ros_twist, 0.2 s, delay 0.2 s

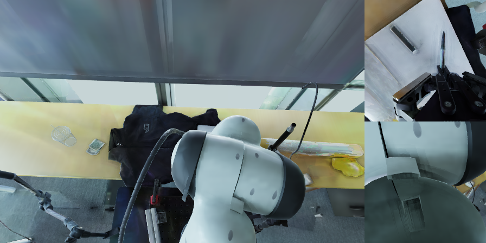R 462 -112 49, -3 1 -100, -85 52 3, 8. Camera 145 13 1029, 50 3 -87, 6 -100 0

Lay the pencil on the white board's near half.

twist: {linear: {x: -0.003, y: 0.000, z: -0.005}, angular: {x: 0.00, y: 0.00, z: 0.00}}
gripper: {position: 0.003}
